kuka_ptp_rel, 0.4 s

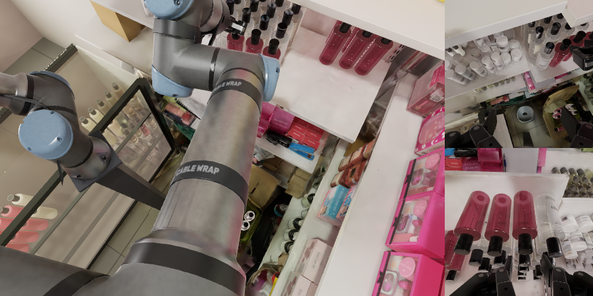R joints 127 -73 95 -155 -101 -169, 541 209 195, 64 26 -72, -37 93 0, 44. L joints 72 -126 113 -102 -82 -17, 371 365 302, 46 0 -89, 1 -100 1, 88. Camera 189 -182 645, 23 28 -93, 77 -64 0

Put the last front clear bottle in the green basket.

R: PTP_REL {A1 0.26, A2 0.56, A3 -0.48, A4 -0.13, A5 0.16, A6 -0.16}
R: GRIP(43.8)
